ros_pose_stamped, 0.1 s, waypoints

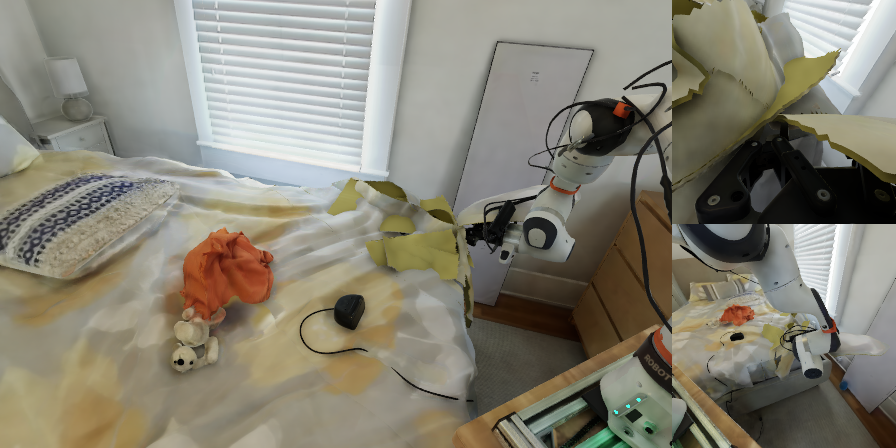R 686 -172 44, 90 40 -18, 44 -84 31, 54. Camera -68 646 712, 75 -35 -56, -40 -91 4
pose: {position: {x: 0.6860, y: -0.1724, z: 0.0438}, orientation: {x: -0.716, y: -0.278, z: -0.640, w: 0.034}}
gripper: {position: 0.0537}

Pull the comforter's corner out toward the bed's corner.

pose: {position: {x: 0.6734, y: -0.1769, z: 0.0255}, orientation: {x: -0.718, y: -0.273, z: -0.640, w: 0.035}}
gripper: {position: 0.0540}
